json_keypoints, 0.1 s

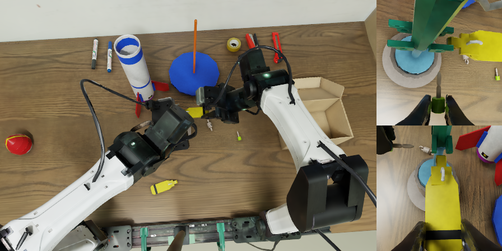R 332 -88 181, 7 71 -70, 99 1 11, 29. L 274 -1 185, 50 -23 -83, 0 -96 26, 10. Camera 54 -25 835, 34 -2 -94, -7 -100 0
{"right": {"points": [323.4, -173.1, 265.2, 307.5, -88.4, 178.3, 356.1, -88.1, 183.4]}, "left": {"points": [213.8, 26.6, 285.1, 274.0, -15.2, 188.9, 274.1, 13.8, 181.1]}}

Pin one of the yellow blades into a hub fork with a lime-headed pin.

{"right": {"points": [327.8, -166.0, 274.7, 328.1, -81.1, 189.3, 347.9, -81.0, 191.8]}, "left": {"points": [213.7, 26.8, 285.1, 274.0, -10.2, 187.7, 274.1, 9.1, 182.4]}}
